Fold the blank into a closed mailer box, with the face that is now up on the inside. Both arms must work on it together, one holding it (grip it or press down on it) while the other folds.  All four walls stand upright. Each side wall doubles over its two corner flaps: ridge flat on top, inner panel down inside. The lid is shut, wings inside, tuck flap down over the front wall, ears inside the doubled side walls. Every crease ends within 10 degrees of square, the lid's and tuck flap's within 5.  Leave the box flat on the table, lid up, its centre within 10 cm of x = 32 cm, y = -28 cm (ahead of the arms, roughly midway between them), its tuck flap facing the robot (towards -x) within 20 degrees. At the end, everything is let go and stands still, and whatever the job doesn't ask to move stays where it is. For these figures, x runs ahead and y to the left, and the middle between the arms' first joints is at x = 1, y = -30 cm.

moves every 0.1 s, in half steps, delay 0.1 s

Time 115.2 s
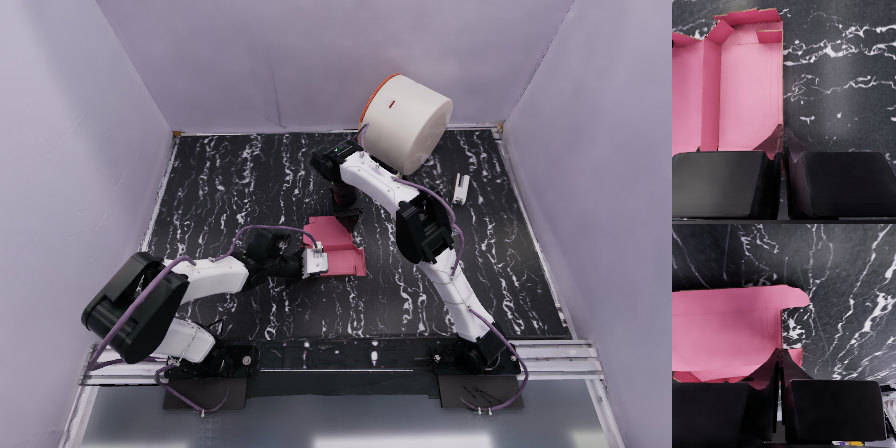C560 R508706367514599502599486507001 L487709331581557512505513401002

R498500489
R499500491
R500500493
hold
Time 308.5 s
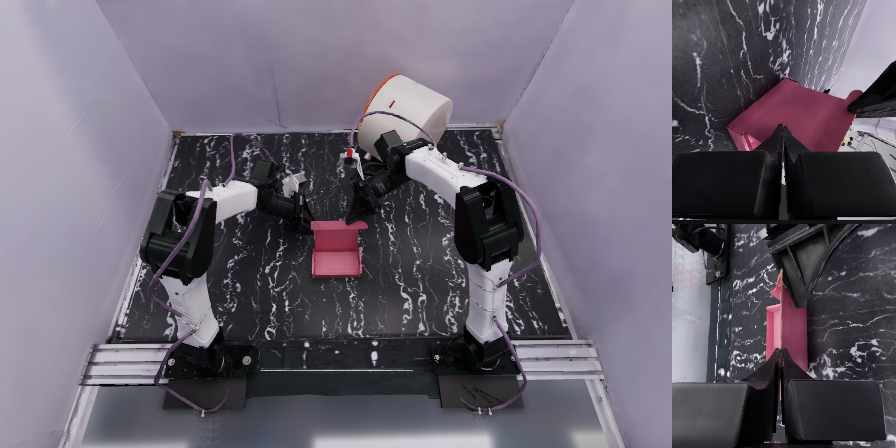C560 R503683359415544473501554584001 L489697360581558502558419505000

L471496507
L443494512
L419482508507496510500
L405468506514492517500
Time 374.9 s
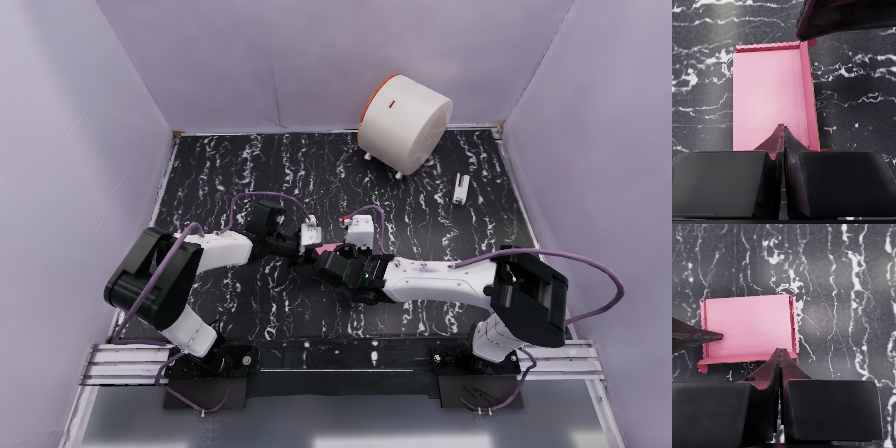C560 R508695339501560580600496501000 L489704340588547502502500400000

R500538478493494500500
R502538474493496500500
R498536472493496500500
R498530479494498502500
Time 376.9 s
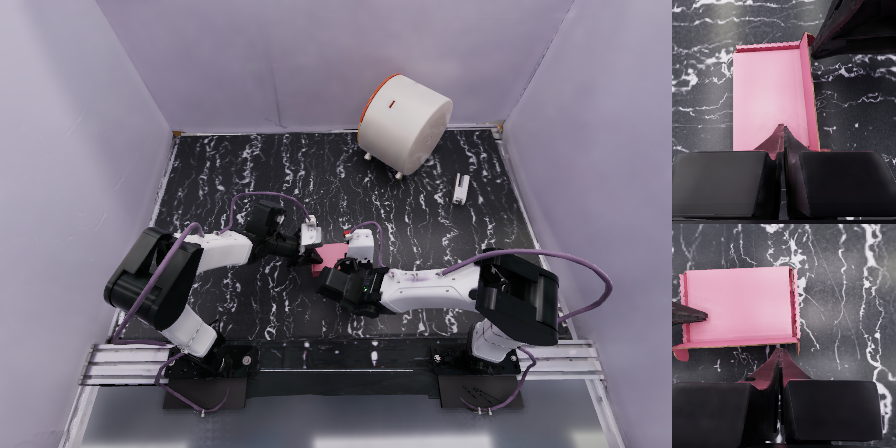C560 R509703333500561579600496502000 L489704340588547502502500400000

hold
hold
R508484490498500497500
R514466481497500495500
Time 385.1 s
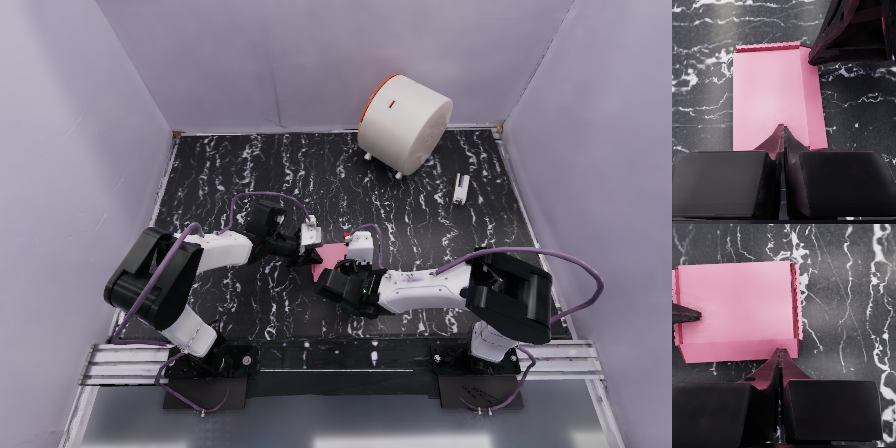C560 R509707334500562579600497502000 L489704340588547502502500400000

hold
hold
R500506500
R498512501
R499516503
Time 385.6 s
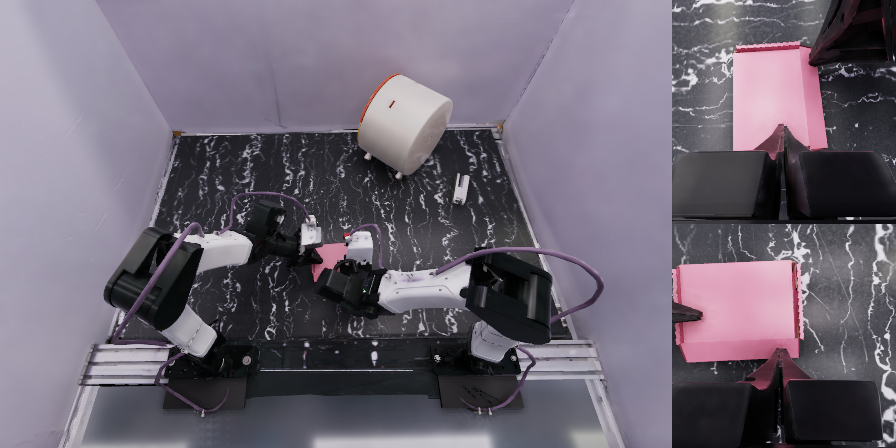C560 R508707334500562579600497503000 L489704340588547502502500400000

R501518504
R503514508
R502508511
R501504512
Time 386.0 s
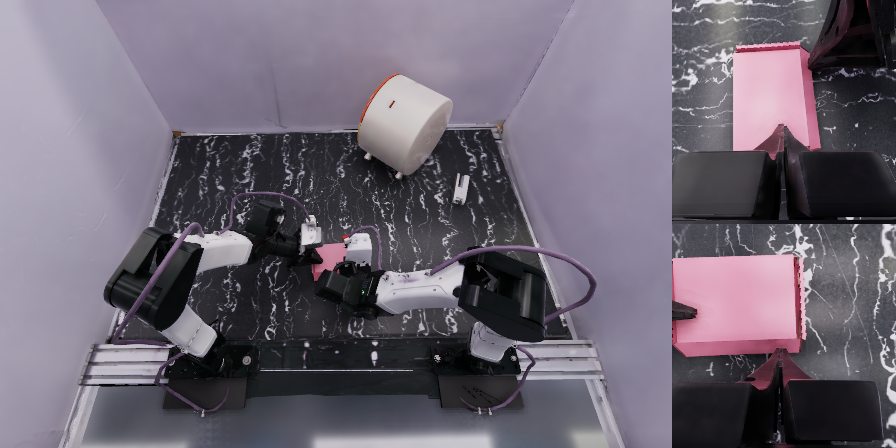C560 R508709333499562578600496504000 L489704340588547502502500400000

R502504513
R502504513
R502502511
R503502508
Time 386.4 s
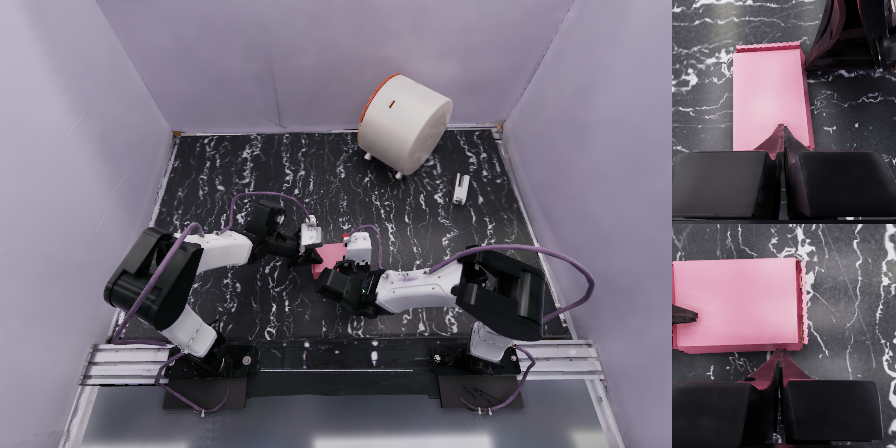C560 R508710335499562578600497504000 L489704340588547502502500400000

R502500506
R503500508
R503500508
R503500505
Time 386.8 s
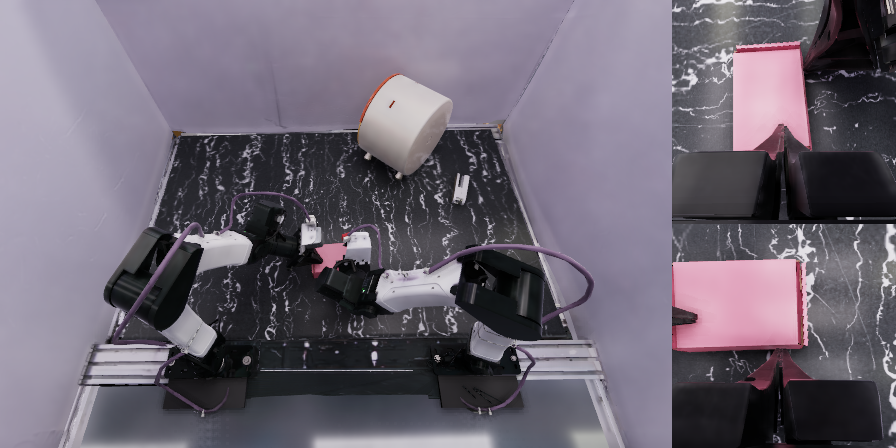C560 R508710335499562578600497504000 L489704340588547502502500400000

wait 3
R501500504
R501500504
R500500507
R501500509
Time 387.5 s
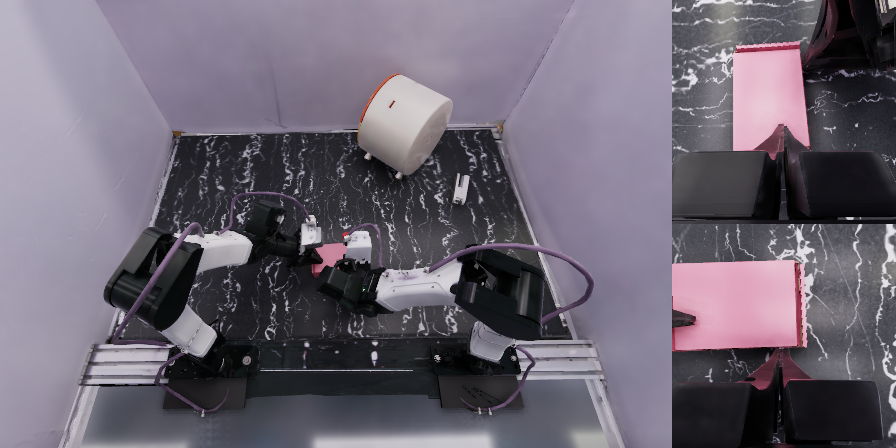C560 R508710335499563578600497504000 L489704340588547502502500400000

R500498507
R499498506
R499498506
R498498504
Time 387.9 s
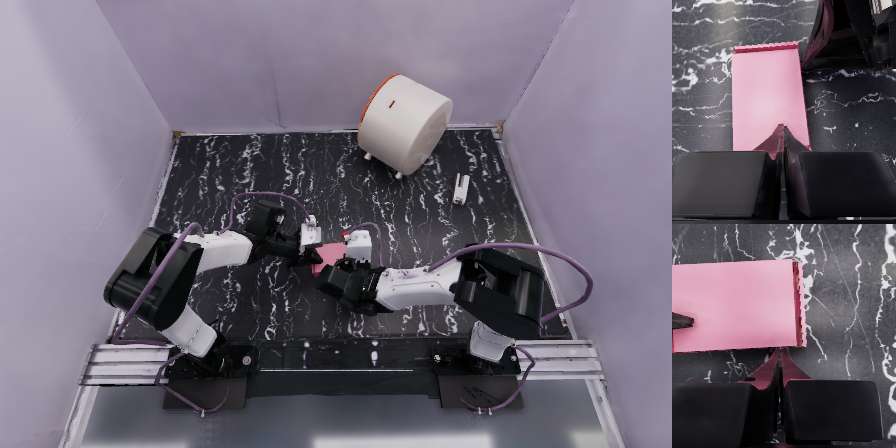C560 R509710336499563578600496504000 L489704340588547502502500400000

R498498504
R498498504
R498496504
R498496504
R498496504
R498496504
R499496503
R498496501
R498496501
R498496501
R498496501
R498496501
R498496501
hold
hold
R498496501
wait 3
R498496501
hold
R499492488
R499488474
R512474453
R524462436
R532458433504500499500
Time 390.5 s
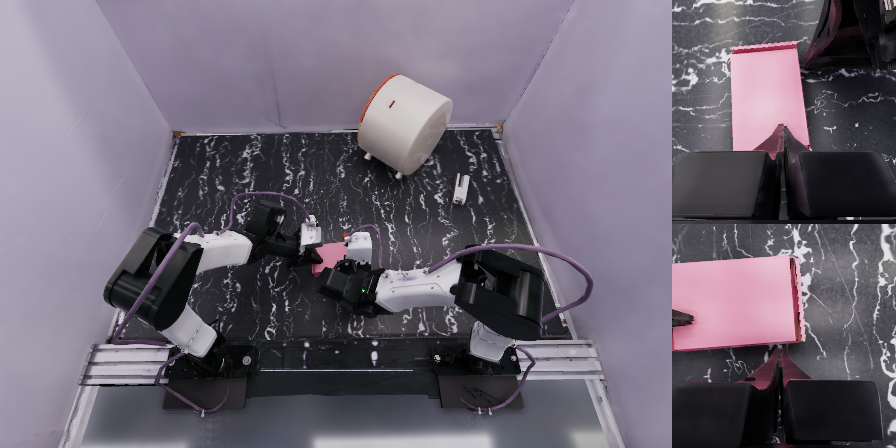C560 R508708333499561579600497504000 L489704340588547502502500400000

R542470443508502497500
R551492454510504493500
R553510467507504488500
R549510472507502488500
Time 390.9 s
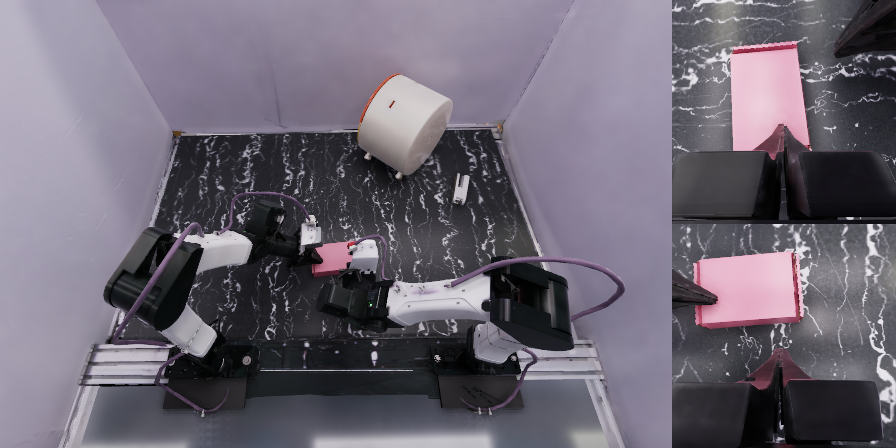C560 R510702327497556583600500503000 L489704340588547502502500400000

R541504475506502491500
R540502473506500491500
R539502472504500492500
R540504473506500491500
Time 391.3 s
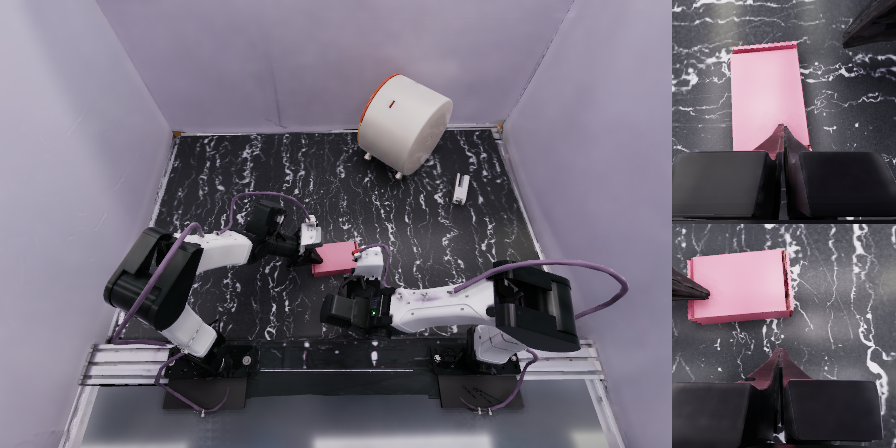C560 R512701325498552585600500502000 L489704340588547502502500400000

R541504475506500491500
R539506479503500491500
R535508484501500490500
R532510486499500491500
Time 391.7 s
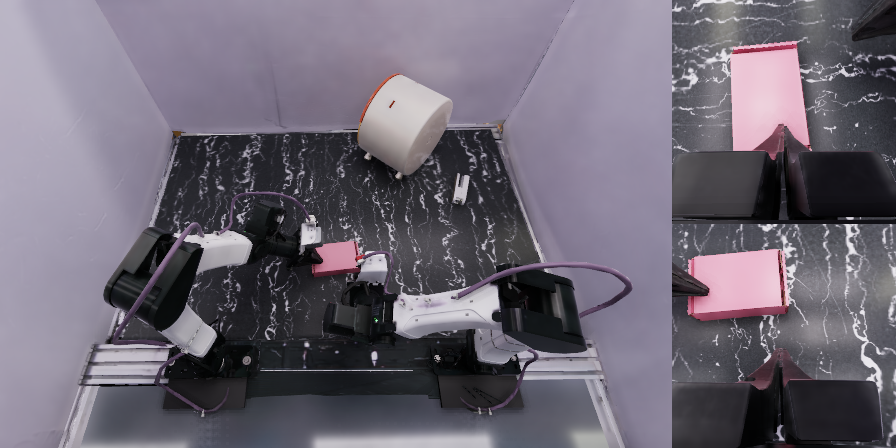C560 R513700323498550587600501502000 L489704340588547502502500400000

R530512487498498489500
R527512487498498489500
R527512487498498489500
R524510489499498491500
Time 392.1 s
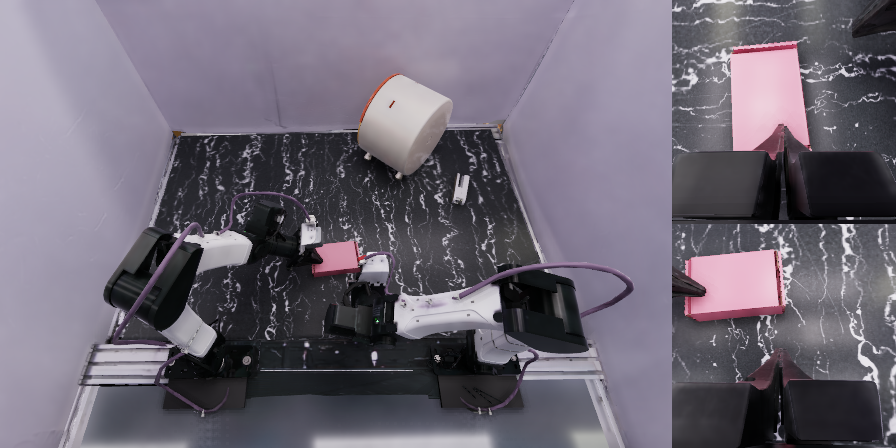C560 R515700322499550587600499502000 L489704340588547502502500400000

R517506493498498494500
R508504497
hold
hold
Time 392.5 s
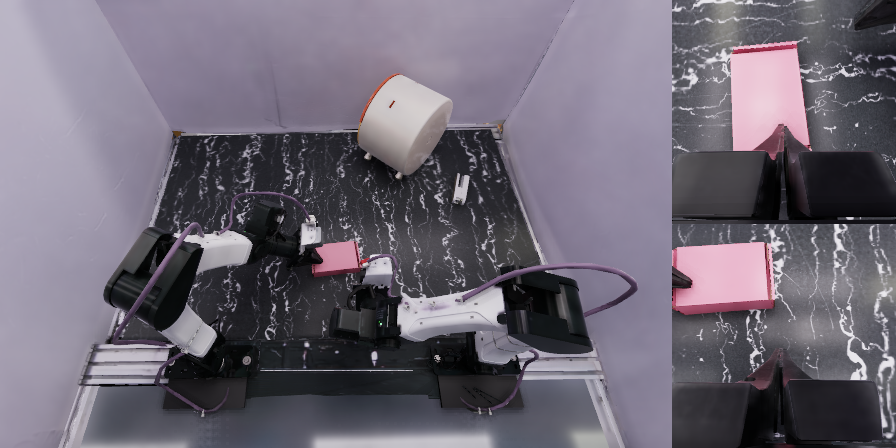C560 R517701322500550587600496502000 L489704340588547502502500400000

hold
R494492506501492504514
R490482514502484511507
R484472520502476518508
R472464523501472523500
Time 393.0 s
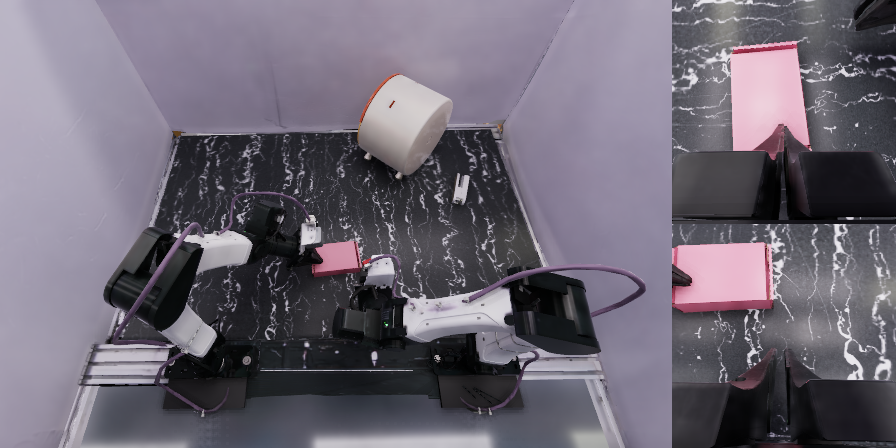C560 R519699322495548587600498507006 L489704340588547502502500400000

R479474523501462516511
R490486521501452509509
R502494521501446502514
R499492520501442502509
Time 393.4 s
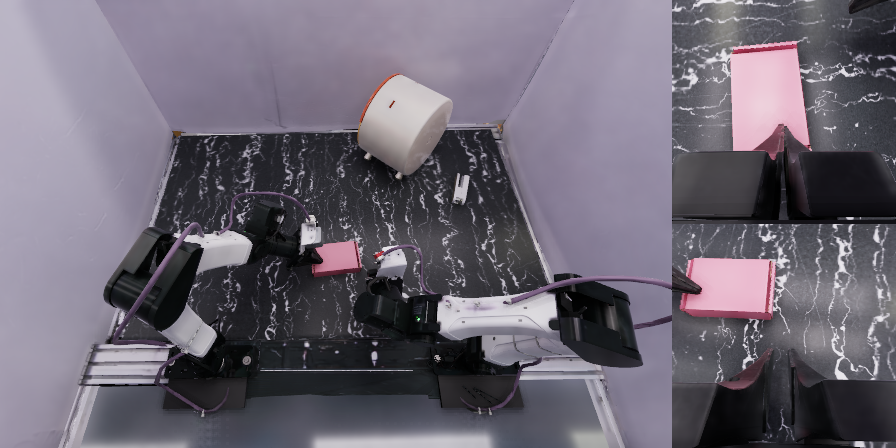C560 R523698326481548586598501520019 L489704340588547502502500400000

R492488517502438503514
R490490514504434502509
R489492509505430504514
R486490507505428504509
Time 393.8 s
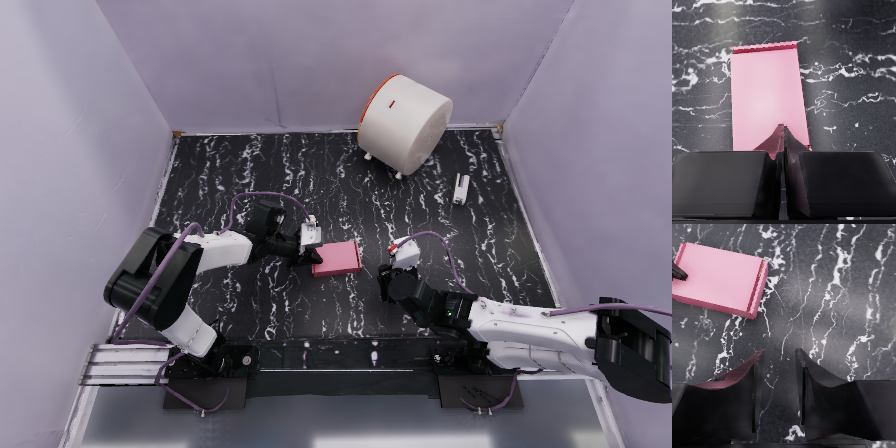C560 R530699330466549580592500539036 L489704340588547502502500400000

R476488504507426507515
R468486502508422509509
R460488498508426512510
R453486495508430512500
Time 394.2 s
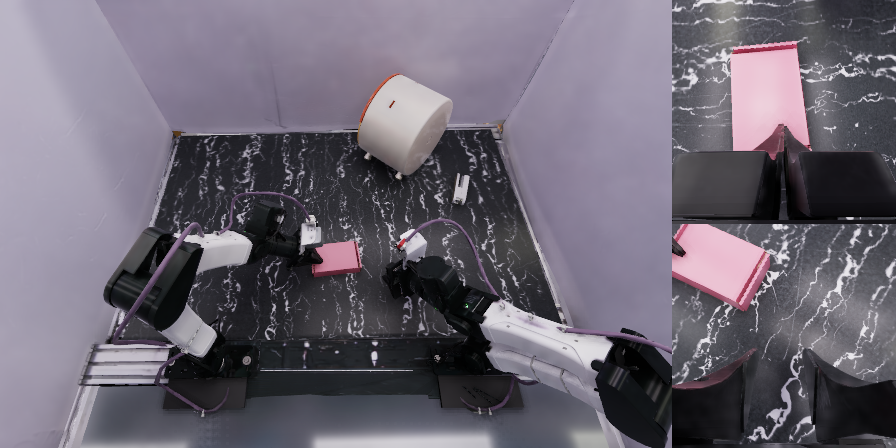C560 R534701333450551570581501558051 L489704340588547502502500400000

R450486493509436513506
R452484493509440513500
R457480500510444515506
R462476504511448517500
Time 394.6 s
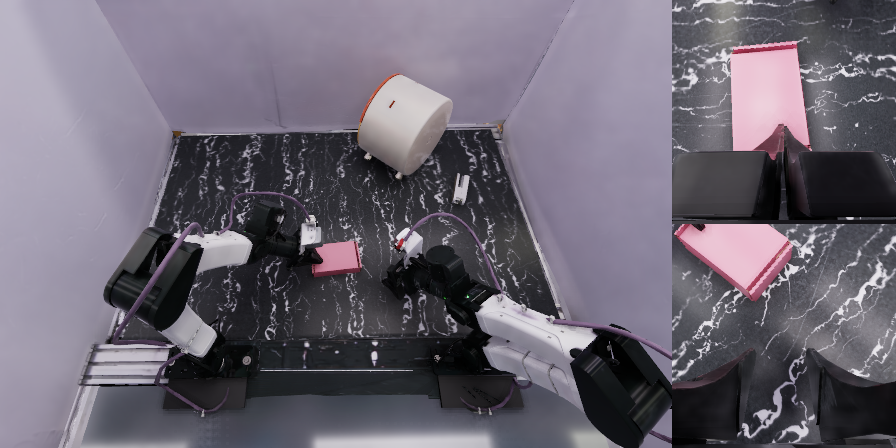C560 R532704332437554556568504573058 L489704340588547502502500400000

R460472505512448518507
R458466509515448519500
R457460514516450521506
R456456517516450521500
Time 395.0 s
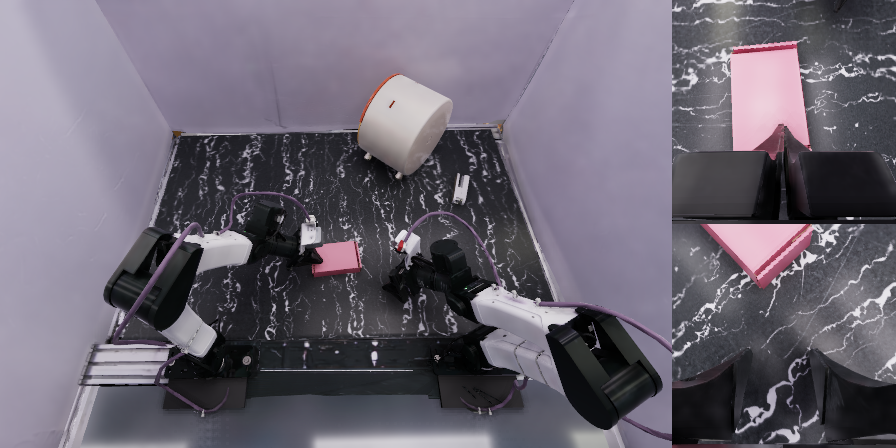C560 R532708331429555543556508582065 L489704340588547502502500400000

R460458519516450521506
R463460517516452521500
R466466513512452521507
R468472507509452521500
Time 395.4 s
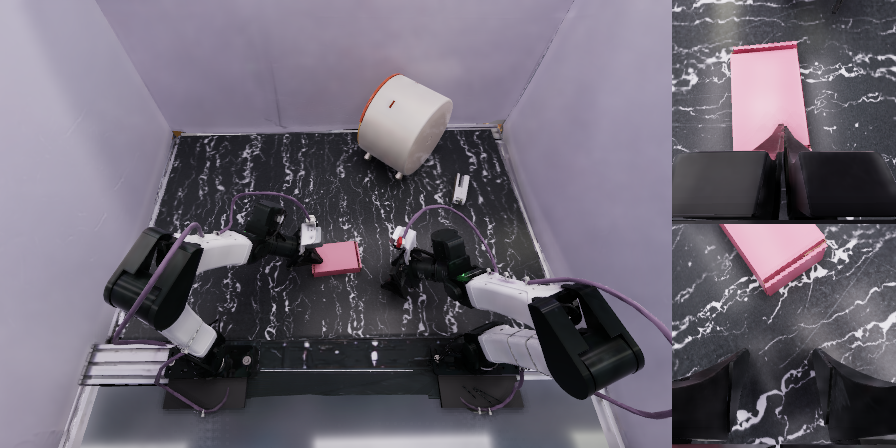C560 R530707334421552533543509590072 L489704340588547502502500400000

R471474503506452520506
R474478501506452520500
R474480498502446521510
R476484497498438523508
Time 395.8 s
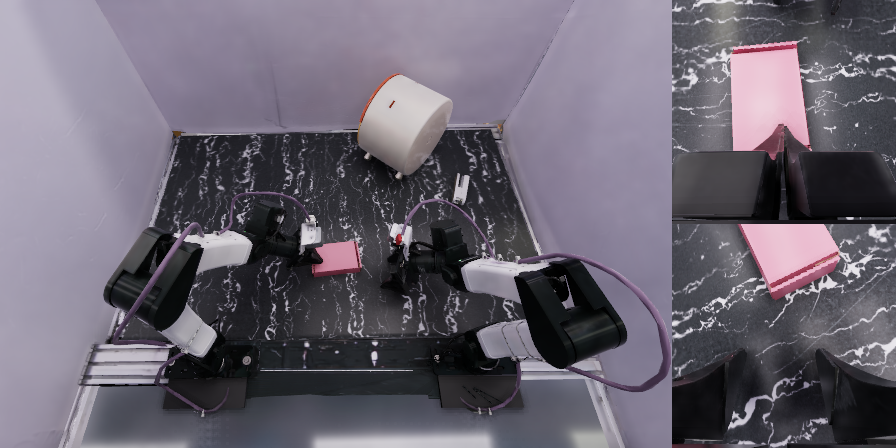C560 R529708335416551519528511595080 L489704340588547502502500400000

R471474514507442524509
R466462525518448527500
R462452530523456528506
R463450534526462528500
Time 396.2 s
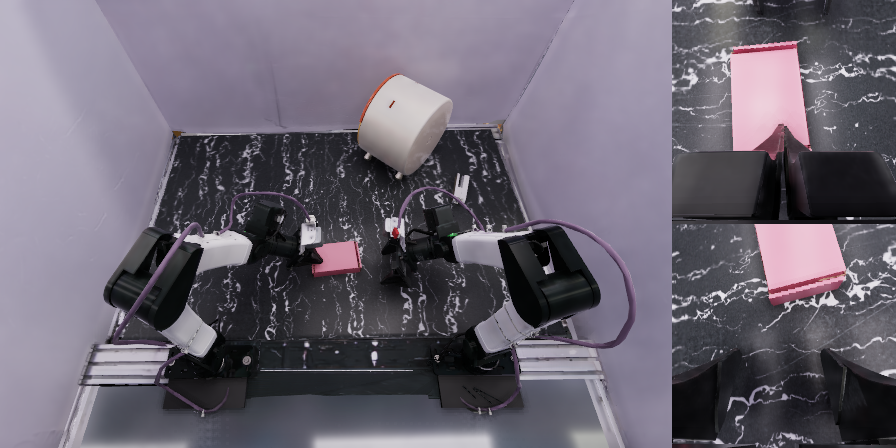C560 R527707340413549503507507599089 L489704340588547502502500400000

R466454532521468527500
R467470519514476524500
R465480509506482523500
R464486504502488521500
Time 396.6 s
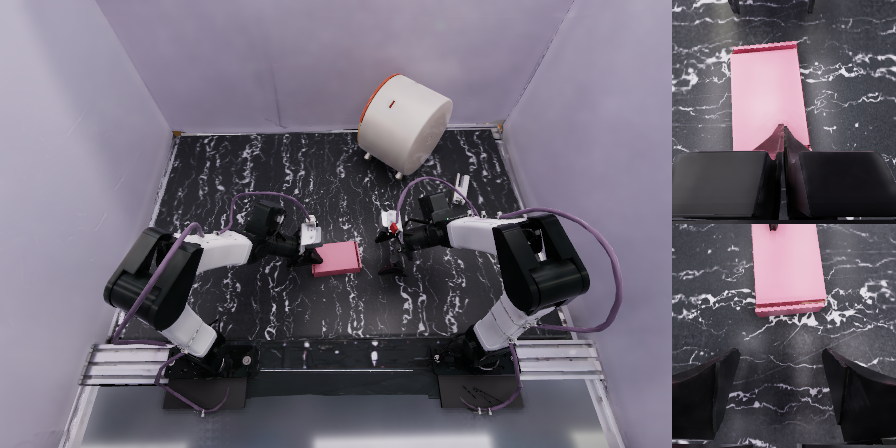C560 R525706344412547499498500600091 L489704340588547502502500400000

R462486508503488522500
R465480509503490522500
R468482509500492522500
R468482509499492520500
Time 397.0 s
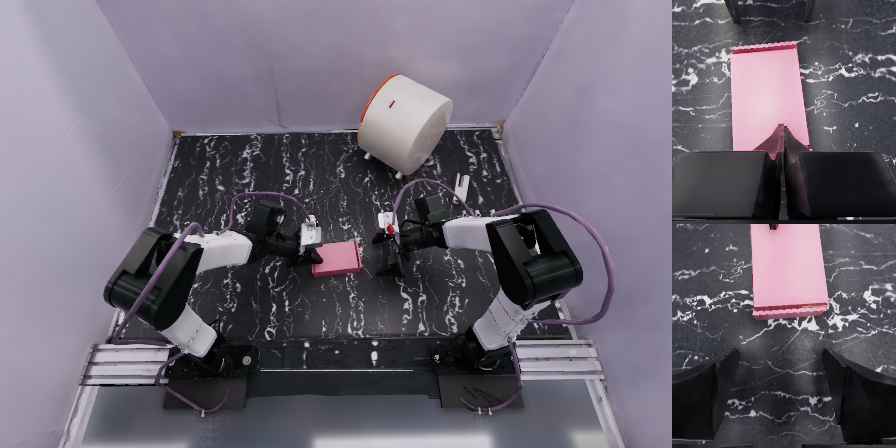C560 R523707345411546498497499600091 L489704340588547502502500400000

R465486509498492518500
R467484508498492518500
R472480509501492519500
R476476511502492518500
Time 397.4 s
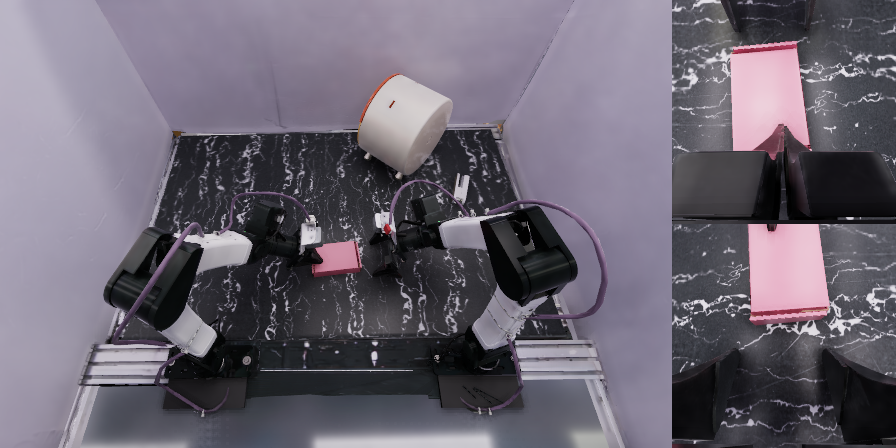C560 R521709345411545497497501600092 L489704340588547502502500400000

R478476510502492518500
R479476509502492518500
R479476509502492518500
R480476506501492516500
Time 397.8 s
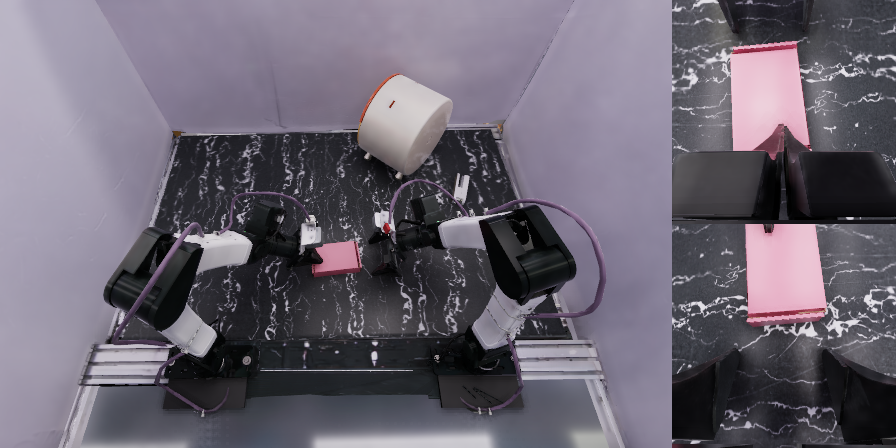C560 R520709346410544498497500600092 L489704340588547502502500400000

R484478501500492514500
R488482496499494513500
R493490493498496508500
R497496492
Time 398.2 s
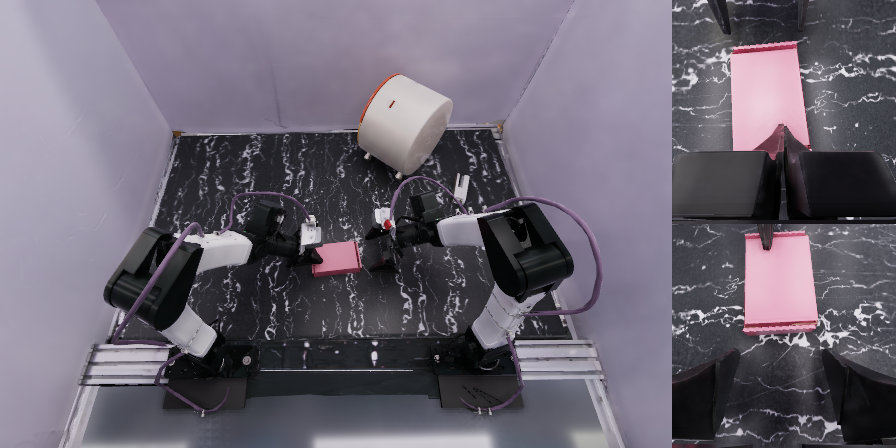C560 R518706347408539496495499600092 L489704340588547502502500400000

R500500493
R503504493
R504506495
R504506495
